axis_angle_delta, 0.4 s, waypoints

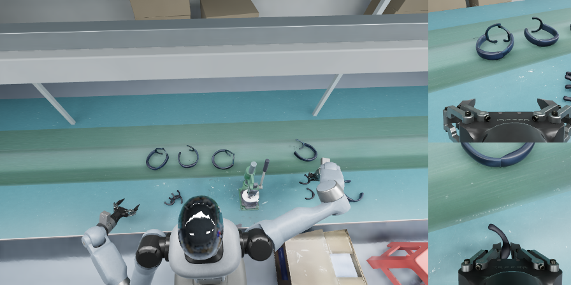R 420 -714 54, 22 -6 -97, -28 -96 0, 15. L 302 461 111, 75 -29 -59, -37 -93 -2, 103. Camera -99 -34 1360, 55 -2 -84, -4 -100 0

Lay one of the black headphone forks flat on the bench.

right position: 8.8 12.9 6.3; rotation: -0.06 0.13 0.99 12.4; gripper: 0.0
